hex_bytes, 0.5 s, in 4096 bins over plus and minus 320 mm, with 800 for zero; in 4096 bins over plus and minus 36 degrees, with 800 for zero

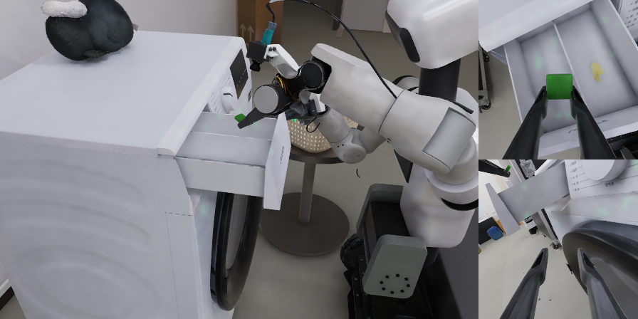R 90 440 835, -71 -8 -70, -67 38 64, 29. L 13 320 597, -70 68 22, 48 22 85, 22. Camera 1190, 0 56 83, 100 0 0

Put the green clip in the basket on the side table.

87879A85E8C677F8C15048158377EB7B789893B9DB
